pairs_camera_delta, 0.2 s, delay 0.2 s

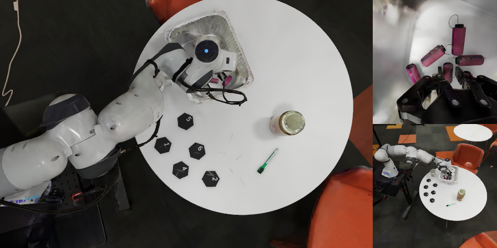R 114 -225 1216, 15 -3 99, -63 -77 7, 34. Camera 1207, 0 -9 -100

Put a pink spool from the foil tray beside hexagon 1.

position x=-2 y=+1 z=-2 rotation rx=-0.2 ry=-0.3 rz=+0.0 grip=-33
